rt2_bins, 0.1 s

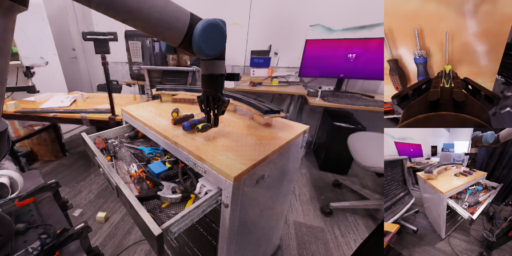R 631 -75 49, -7 -9 -99, -1 -100 9, 24. Camera 201 -495 295, 58 71 -41, 77 -64 -1

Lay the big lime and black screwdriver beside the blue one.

0 128 128 126 128 128 128 243
